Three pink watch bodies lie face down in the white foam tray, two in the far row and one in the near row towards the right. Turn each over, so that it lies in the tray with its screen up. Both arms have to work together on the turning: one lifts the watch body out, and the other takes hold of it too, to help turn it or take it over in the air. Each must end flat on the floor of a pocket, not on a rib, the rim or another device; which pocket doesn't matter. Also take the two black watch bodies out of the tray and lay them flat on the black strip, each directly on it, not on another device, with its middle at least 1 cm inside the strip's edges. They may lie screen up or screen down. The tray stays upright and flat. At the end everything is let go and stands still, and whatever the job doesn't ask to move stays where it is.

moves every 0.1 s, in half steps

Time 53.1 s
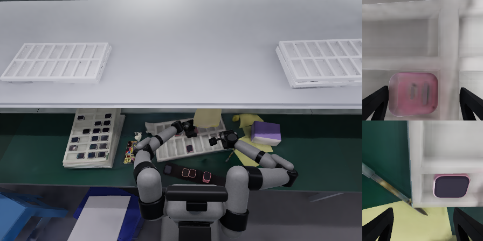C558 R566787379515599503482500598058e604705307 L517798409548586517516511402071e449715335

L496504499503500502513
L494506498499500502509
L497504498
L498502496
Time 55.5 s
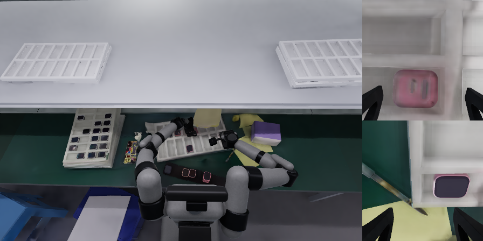C558 R566787379515599503482500598058e604705307 L516796412549587507517499401081e454713338

L524494538
L520498533
L505512516
L497522500500500503500
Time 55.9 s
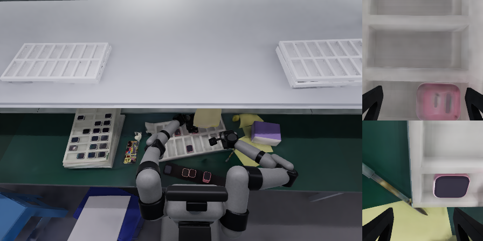C558 R566787379515599503482500598058e604705307 L519796418549587508517500401081e462712340

L495516496
L494512498
L496506499
L496504502
L497504500
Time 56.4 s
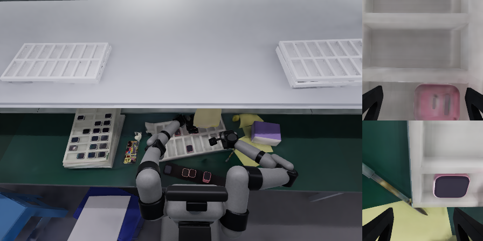C558 R566787379515599503482500598058e604705307 L518797417549587508517500401081e463713340

L497504500
hold
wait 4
L489496504
L480494507
